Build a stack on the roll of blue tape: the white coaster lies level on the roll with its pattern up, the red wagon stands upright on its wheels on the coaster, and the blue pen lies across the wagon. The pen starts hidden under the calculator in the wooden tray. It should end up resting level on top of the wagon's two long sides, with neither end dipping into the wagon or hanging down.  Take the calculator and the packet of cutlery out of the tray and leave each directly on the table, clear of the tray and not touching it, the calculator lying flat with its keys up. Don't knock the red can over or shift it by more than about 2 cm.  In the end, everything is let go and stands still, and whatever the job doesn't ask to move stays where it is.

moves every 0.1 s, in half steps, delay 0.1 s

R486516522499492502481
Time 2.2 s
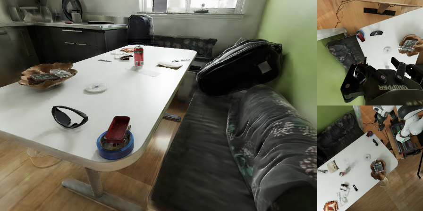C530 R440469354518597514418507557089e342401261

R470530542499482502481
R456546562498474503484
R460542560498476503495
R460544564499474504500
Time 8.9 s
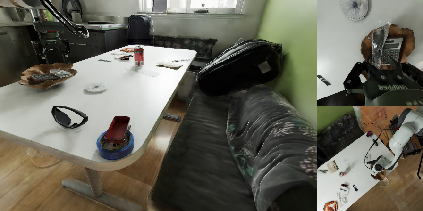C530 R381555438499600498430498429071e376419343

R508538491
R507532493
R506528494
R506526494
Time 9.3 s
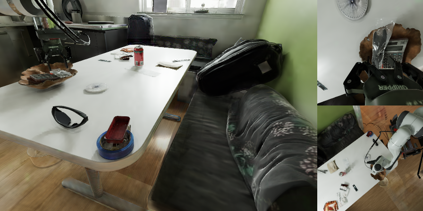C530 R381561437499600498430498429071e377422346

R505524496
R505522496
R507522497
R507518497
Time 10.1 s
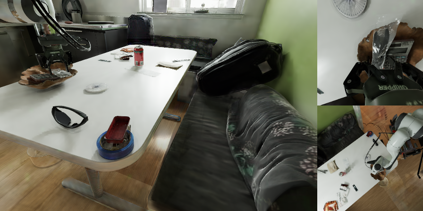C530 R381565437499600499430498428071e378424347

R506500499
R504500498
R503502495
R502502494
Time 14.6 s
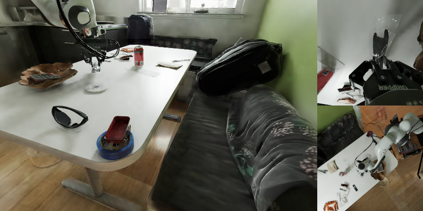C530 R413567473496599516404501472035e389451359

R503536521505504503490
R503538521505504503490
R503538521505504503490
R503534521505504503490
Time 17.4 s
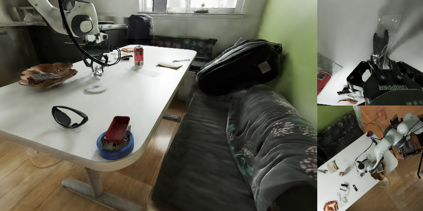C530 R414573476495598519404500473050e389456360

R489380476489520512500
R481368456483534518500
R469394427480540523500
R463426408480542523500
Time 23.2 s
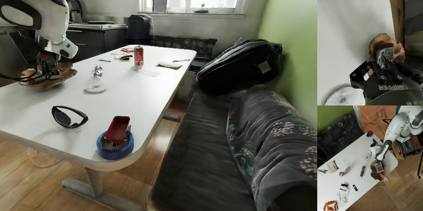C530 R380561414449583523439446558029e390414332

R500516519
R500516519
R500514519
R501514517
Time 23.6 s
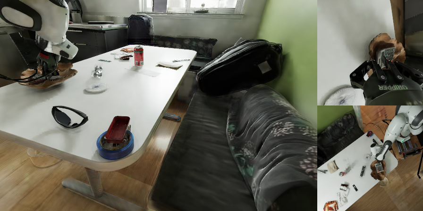C530 R379562415449583523439446558029e391415333

R501510513
R503506507
R502502501
hold
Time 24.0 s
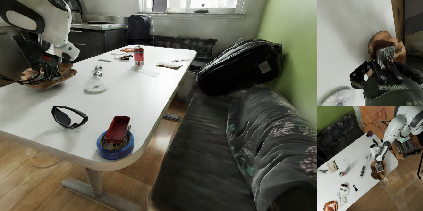C530 R380563417449583524439446558029e392417334

hold
R499498497
R499498497
R499498497
R498498496
R499498494
R499498494
R499498494
R499498494497500501471
R499498494497500501471
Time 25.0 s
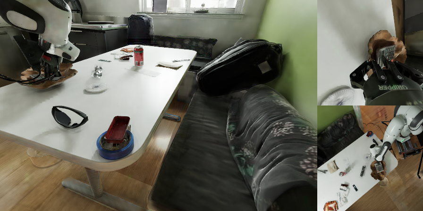C530 R380564417449583523439446558022e391417335

R498498496497500501475
R498496496499500502482
R498498496499500502482
R498498496499500502483
R498498496
R498498496
R498498496
R498498496
R498498496
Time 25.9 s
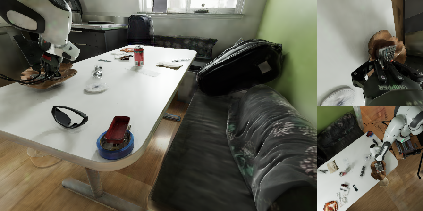C530 R380563417449583523439446558018e391416335

R498498496
hold
hold
R494454501500496500490
R489410505503490499490
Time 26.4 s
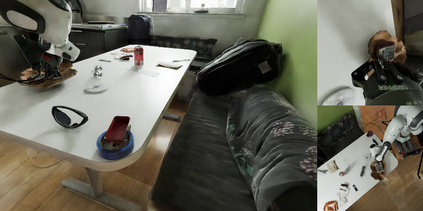C530 R379562417448582523439445558017e390414332

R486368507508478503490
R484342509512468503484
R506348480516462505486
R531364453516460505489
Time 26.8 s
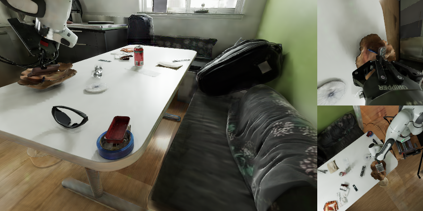C530 R376544418442579519434441547009e387409326

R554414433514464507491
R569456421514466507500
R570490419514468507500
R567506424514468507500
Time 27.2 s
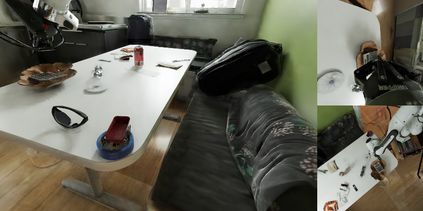C530 R384533406436576512431436533000e385404318

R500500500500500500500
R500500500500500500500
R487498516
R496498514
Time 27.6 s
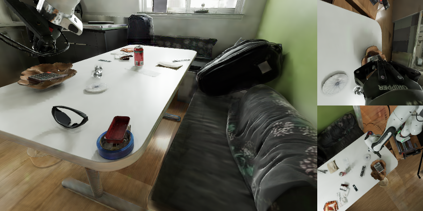C530 R385534400433574509431434531000e386404317

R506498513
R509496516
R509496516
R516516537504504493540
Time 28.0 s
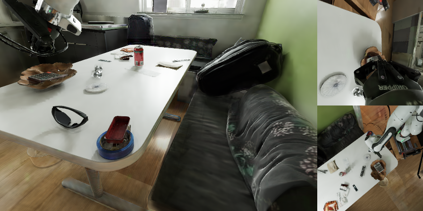C530 R385534400433574508431434531000e386404317

R522536560505506489540
R522550572505508489539
R520568583503508488529
R519576587502508489521
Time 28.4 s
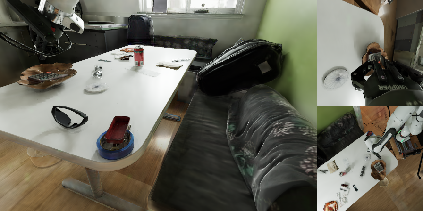C530 R389537406439578513428438531031e387405320

R520578583501508491511
R515564568501506496500
R508560553501506496500
R501556542499506494500
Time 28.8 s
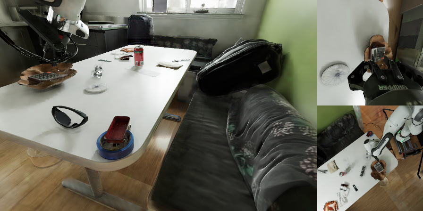C530 R390544415442580515426441532042e390409325

R496554536499504494500
R491550532
R490544529499504497500
R494542527
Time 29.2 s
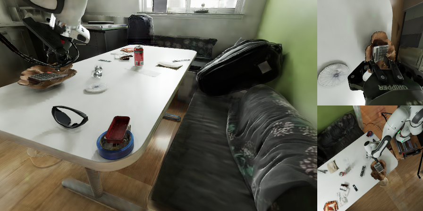C530 R389549418445582516425443533042e391412329

R495538526
R495538526499504497500
R495536526
R495534526
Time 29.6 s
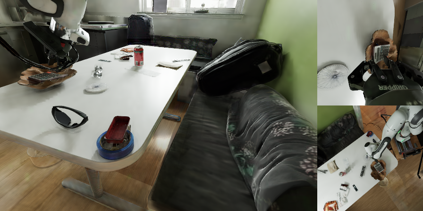C530 R389552419446583516424444534042e392413330

R496528521
R498524518
R501522517
R502520516
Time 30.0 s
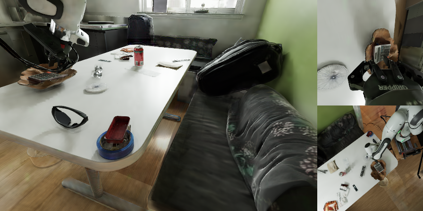C530 R388553419446583516424444534042e392414331

R500520514
R498520513
R498516511
R498508506
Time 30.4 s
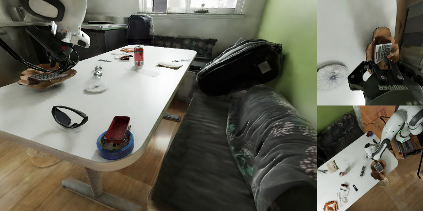C530 R388555421446583517425444535042e393416333

hold
R502496501
R501494498
R499494497
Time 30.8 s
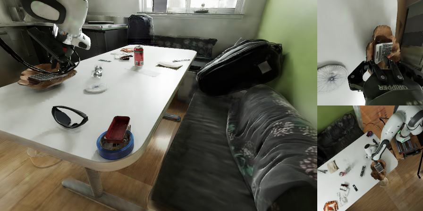C530 R388556422446583517425444535042e393417334

R501496496
R499496494
R499496494
R499496494
R499496494
R499496494
R494504491500502500489
R488508489500502500489
R483514486500502500492
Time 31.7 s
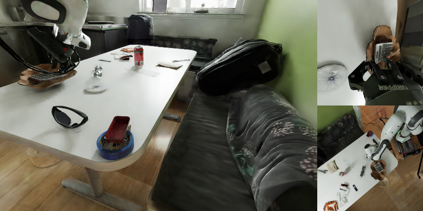C530 R388556422446583517425444535030e393417334

R483516486
R483516486
R486516488
R487516494
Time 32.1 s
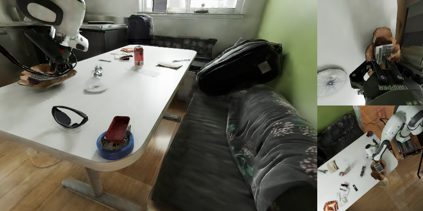C530 R386558420446583517425444536031e393417334

R489518498
R493516500
R494514501
R496512502
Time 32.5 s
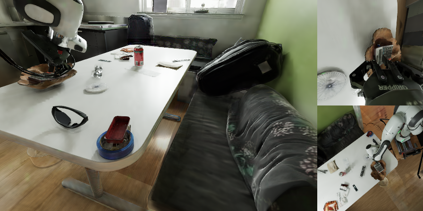C530 R385558420446583517425444537031e393417334

R497512501
R497512501
R497510501
R499506502
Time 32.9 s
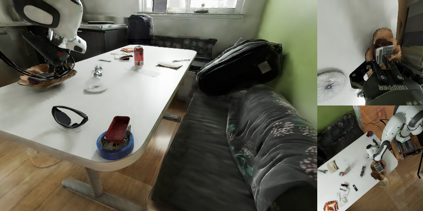C530 R384560420447583517425444536031e393417334

hold
hold
R501496503
R501496503
R501496503
R501496503
R501496503
R501496503
R502498501
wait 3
R497504501
R493510503
R491514503
R488520504
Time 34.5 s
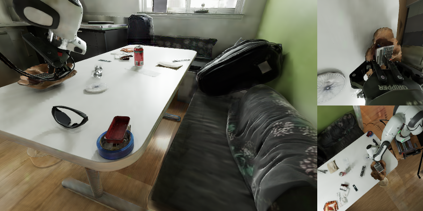C530 R384560420446583518425444535031e393418335

R491520503
R491522503
R491522503
R489522505
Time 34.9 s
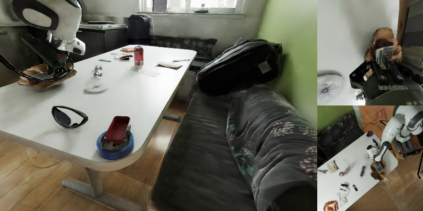C530 R382561420446583517425444536031e393418335

R491520506
R494518506
R497514505
R498512506
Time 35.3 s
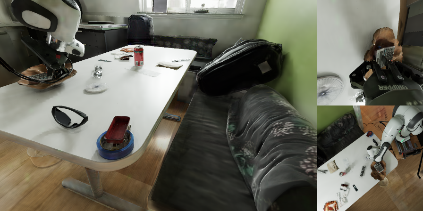C530 R381563420447583517425444536031e393419336

R499512504
R499510504
R498508503
R499508502
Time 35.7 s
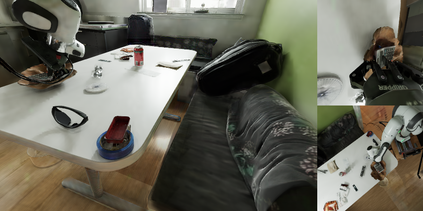C530 R381563421446583518425444536031e393419337

R500508500
R501506498
R502506497
R502504497
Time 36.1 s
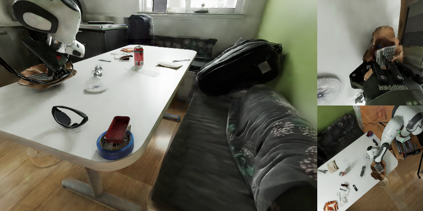C530 R381564421446583518425444535031e394420337

R502504497
R502502497
R502502497
hold
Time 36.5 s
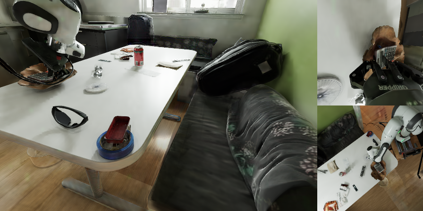C530 R381564421446583517425444535031e394420337

hold
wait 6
R502498497500500500469
R502498497500500500469
R501498498500500500472
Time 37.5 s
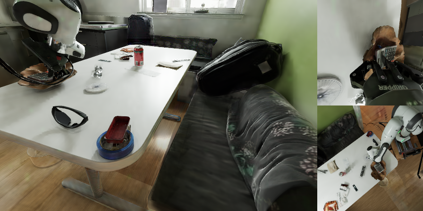C530 R382564421447583518425444536019e394420337

R498496499502500501482
R497496498500500500482
R497496498500500500482
R497496498
R497496498
R497496498
R497496498
R497496498
R497496498
R497496498
R497496498
R497496498
R496488499501500503490
R496480499504500505490
R492470502506500513490
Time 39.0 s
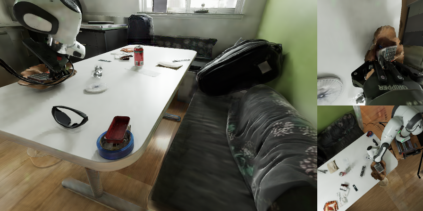C530 R382564421446582518426444536018e394420337

R489458502510500521490
R485450504512498529490
R482444505514496533484
R481444507514496533485
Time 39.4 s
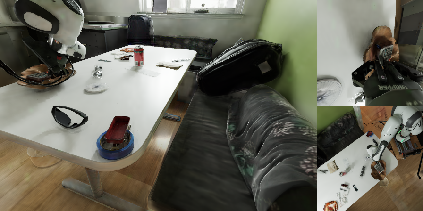C530 R380560421439576522432435534014e397420335

R480444513514496533486
R483454515511498524487
R489466517507498514488
R491476518505498511489
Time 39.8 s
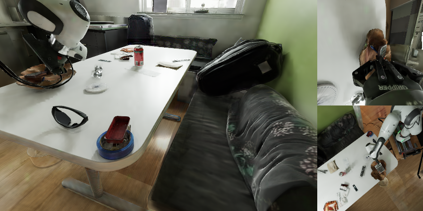C530 R379556420431568525439427531011e400419332

R492480516504496508489
R493480514503496507490
R495480516503496507490
R497484512504498505490
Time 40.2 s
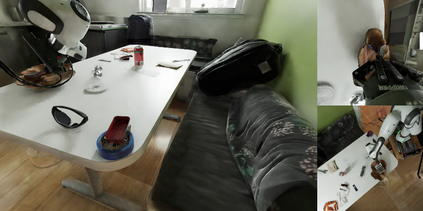C530 R378554421429566525441425529010e400419332

R501490510
R502496504
hold
R504502501
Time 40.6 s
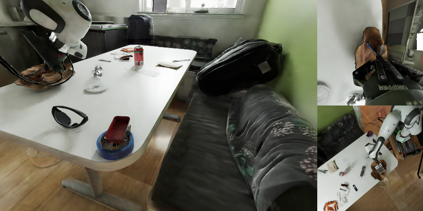C530 R377553422428565525441424528010e400419332

R504502501
R504502501
R504502501
R503502499
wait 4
R499492502
R496480502499500502491
R494468501
R493458503
R494446501501500503491
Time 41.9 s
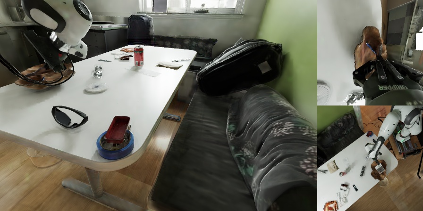C530 R378551423428564526442423527009e400418331

R494438498499502504491
R496426495499500504492
R497418491
R508418474497496505492
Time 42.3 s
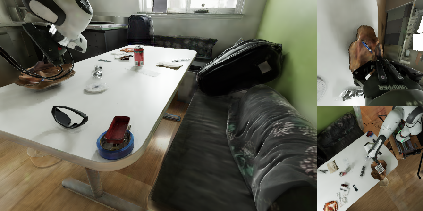C530 R378543424426562527443422525008e398415329

R514420457496492502492
R529444431496482502492
R542470408496474499492
R538488410494476498492
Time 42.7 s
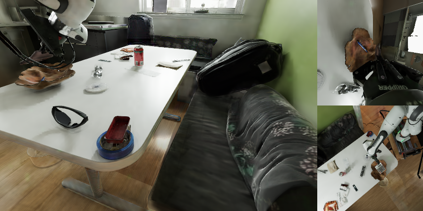C530 R382533418423559522444420519008e397412324

R541500409496474499492
R540504407498470499492
R534502419498472499492
R540502418498472499492
